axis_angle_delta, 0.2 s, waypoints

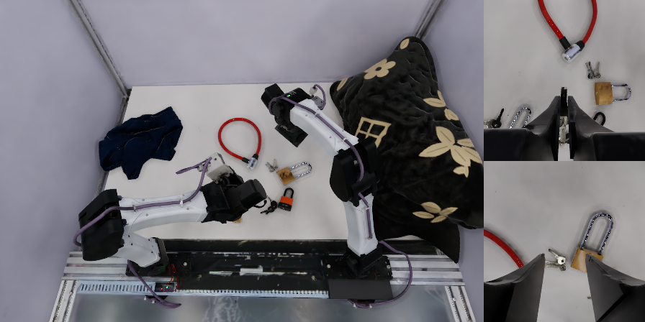R 399 -128 145, 37 -38 -85, -74 -68 -2, 48. L 238 57 151, 87 8 -49, 33 -83 45, 8. Camera -163 2 965, 50 5 -87, 2 -100 -4

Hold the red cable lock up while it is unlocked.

right position: 0.1 7.7 -1.1; rotation: -0.21 -0.07 0.97 13.6; gripper: 4.8
left position: -0.3 -3.1 4.2; rotation: -0.92 -0.37 -0.09 22.0; gripper: 0.0
